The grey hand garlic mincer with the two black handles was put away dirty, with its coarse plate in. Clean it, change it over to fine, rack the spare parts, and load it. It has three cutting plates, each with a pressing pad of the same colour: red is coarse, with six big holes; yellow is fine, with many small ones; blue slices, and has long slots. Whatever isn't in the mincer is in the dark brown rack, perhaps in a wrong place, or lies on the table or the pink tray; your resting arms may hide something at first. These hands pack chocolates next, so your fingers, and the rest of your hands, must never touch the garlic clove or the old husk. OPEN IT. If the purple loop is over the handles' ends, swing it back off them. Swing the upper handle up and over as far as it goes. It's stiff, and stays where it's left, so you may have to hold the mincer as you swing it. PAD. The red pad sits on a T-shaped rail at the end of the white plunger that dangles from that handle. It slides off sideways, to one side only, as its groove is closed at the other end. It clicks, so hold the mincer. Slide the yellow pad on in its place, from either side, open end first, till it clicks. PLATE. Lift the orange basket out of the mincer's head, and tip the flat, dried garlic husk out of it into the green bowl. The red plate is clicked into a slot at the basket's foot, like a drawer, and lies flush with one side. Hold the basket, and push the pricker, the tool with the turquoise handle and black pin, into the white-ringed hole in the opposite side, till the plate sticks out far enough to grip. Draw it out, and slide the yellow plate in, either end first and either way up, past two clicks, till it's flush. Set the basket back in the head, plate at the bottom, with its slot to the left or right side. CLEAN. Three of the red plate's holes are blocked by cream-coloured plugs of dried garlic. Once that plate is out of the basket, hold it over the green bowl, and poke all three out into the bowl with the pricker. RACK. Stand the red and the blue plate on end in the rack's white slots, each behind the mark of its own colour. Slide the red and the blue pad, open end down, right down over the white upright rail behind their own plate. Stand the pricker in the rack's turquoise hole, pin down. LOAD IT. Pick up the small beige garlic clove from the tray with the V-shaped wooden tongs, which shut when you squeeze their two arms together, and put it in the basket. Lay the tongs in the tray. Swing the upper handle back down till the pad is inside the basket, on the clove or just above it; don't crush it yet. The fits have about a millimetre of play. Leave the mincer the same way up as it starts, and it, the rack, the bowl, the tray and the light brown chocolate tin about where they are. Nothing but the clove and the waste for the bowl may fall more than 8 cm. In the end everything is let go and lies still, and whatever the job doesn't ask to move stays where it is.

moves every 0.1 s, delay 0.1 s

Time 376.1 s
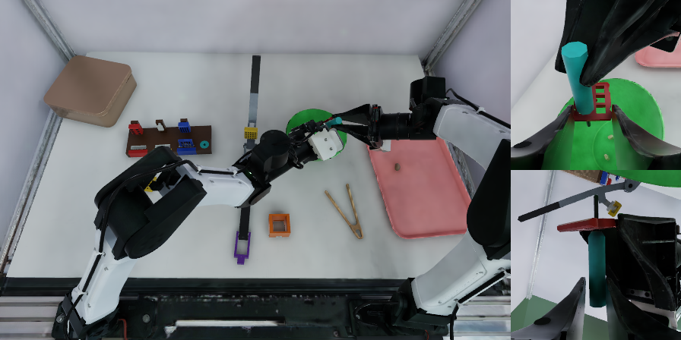C564 R544640345414544526489534407014 L544648348582499557551547427035

R500488495503499504490 L494513503497498504490
R500494498502499504490 L497510501498499503490
R500499499501499503490 L499507499
L502505496
L505504493499504500490
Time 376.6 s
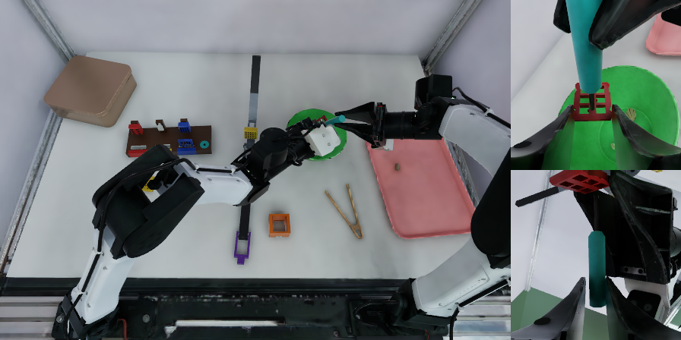C564 R545635344413541527488535407014 L541651351579504562553547429035

R500502502 L505503493500504500490
R500502502 L504503494500503500490
R500502503 L504503494
R500502503 L503503495
R500502502 L502503496
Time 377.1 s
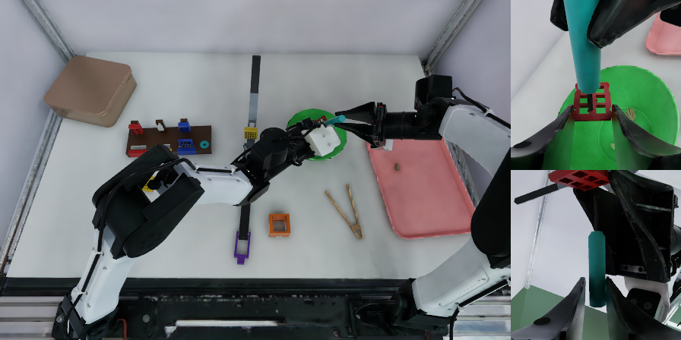C564 R544635344412540526488536407015 L541651351579504561553547429035

R500502502 L501503497
R500503501 L500503498
R500503501 L500503499
R500503501
R500503501
